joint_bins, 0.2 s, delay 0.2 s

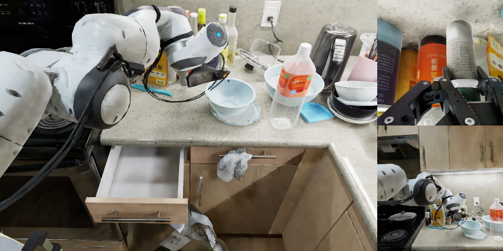R joints -8 65 0 -52 54 135 -86, 894 -24 101, 50 50 -71, -71 71 0, 37. Camera 33 -372 655, 68 26 -68, 35 -94 0

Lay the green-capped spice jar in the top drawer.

129 128 127 128 129 128 128 0
